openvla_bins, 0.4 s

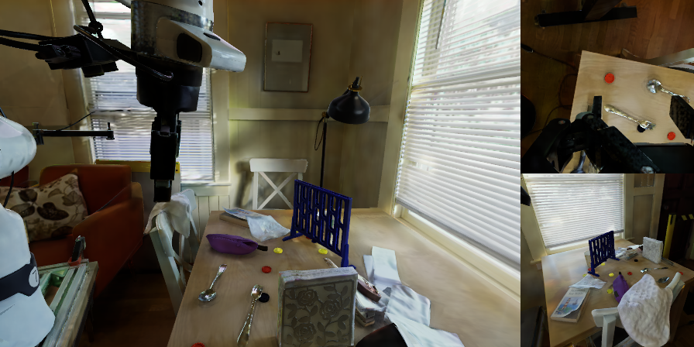R -140 16 368, -20 90 38, -26 -42 87, 67. Camera 484, 1 -97 -22

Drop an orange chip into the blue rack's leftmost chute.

132 164 151 117 112 140 140
